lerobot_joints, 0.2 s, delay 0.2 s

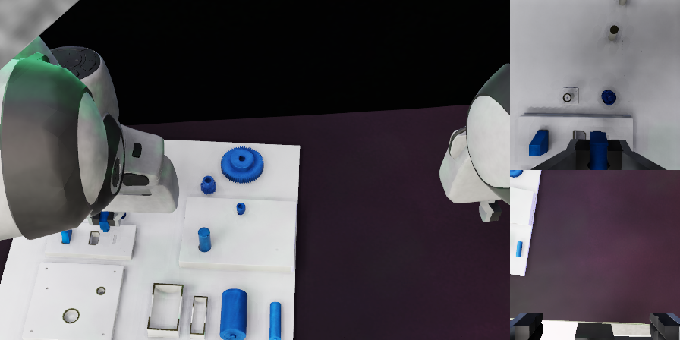R joints 0 -37 -1 -159 -1 119 45, 325 -255 303, -4 0 -100, -1 -100 0, 78. L joints -4 29 -2 -126 3 155 46, 545 189 53, 0 0 -100, -18 -98 0, 11. Camera -113 78 968, 61 -8 -79, -13 -99 0
{"right_j1.pos": 0.1, "right_j2.pos": -37.4, "right_j3.pos": -0.9, "right_j4.pos": -158.8, "right_j5.pos": -0.7, "right_j6.pos": 119.3, "right_j7.pos": 45.4, "right_grip.pos": 100, "left_j1.pos": -3.7, "left_j2.pos": 29.4, "left_j3.pos": -2.4, "left_j4.pos": -126.2, "left_j5.pos": 3.3, "left_j6.pos": 155.4, "left_j7.pos": 46.5, "left_grip.pos": 14}

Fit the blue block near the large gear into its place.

{"right_j1.pos": 0.1, "right_j2.pos": -37.4, "right_j3.pos": -0.9, "right_j4.pos": -158.8, "right_j5.pos": -0.7, "right_j6.pos": 119.3, "right_j7.pos": 45.4, "right_grip.pos": 100, "left_j1.pos": -1.7, "left_j2.pos": 30.1, "left_j3.pos": -2.4, "left_j4.pos": -127.3, "left_j5.pos": 3.1, "left_j6.pos": 157.2, "left_j7.pos": 48.8, "left_grip.pos": 0}
